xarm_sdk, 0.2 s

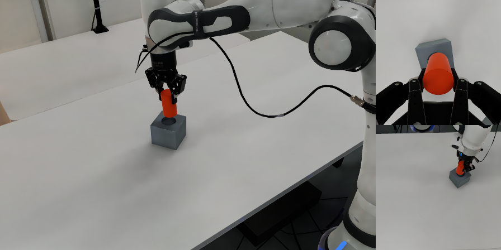R 598 248 164, -8 -3 -100, -92 -39 9, 47. Camera -215 726 802, 65 -44 -62, -56 -83 0
arm.set_servo_cartesian([598.4, 248.0, 164.1, 174.9, 0.2, -66.9])
arm.set_gripper_position(442)

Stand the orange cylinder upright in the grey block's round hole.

arm.set_servo_cartesian([596.3, 254.4, 164.3, 174.5, 0.3, -66.3])
arm.set_gripper_position(59)
